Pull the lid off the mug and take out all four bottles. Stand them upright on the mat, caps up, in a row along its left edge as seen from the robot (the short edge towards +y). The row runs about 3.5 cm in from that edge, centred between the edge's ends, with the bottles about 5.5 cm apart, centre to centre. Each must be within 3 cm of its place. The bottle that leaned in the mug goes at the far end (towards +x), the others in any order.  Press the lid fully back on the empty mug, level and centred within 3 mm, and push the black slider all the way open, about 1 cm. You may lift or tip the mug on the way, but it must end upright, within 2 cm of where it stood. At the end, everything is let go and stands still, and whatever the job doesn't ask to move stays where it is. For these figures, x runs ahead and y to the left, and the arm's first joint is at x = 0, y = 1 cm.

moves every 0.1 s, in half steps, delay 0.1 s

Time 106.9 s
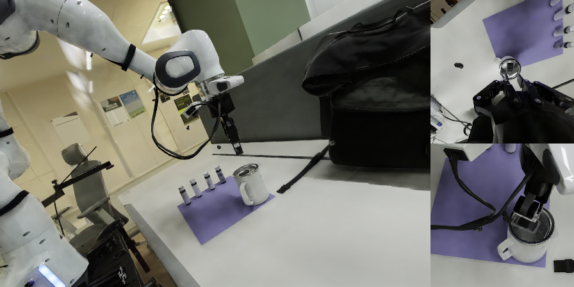C511 R501549407499600499495501600031e405419379

hold
hold
hold
hold
hold
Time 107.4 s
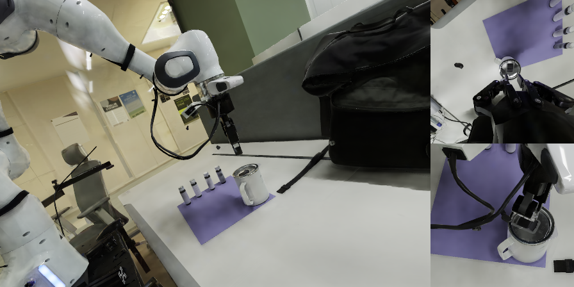C511 R500549407499600499495501600031e405419379

hold
hold
hold
hold
hold
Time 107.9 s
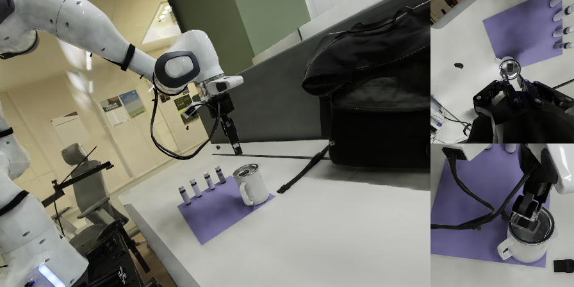C511 R500549407499600499495500600031e405419379

hold
hold
hold
hold
hold
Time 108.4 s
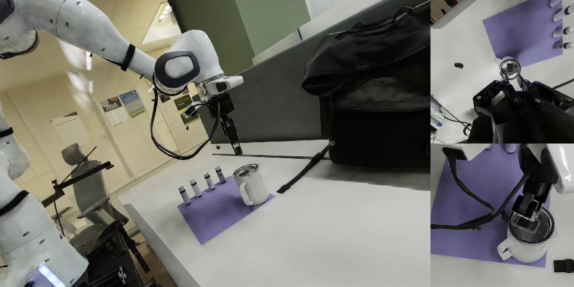C511 R500549407499600499495500600031e405419379

done
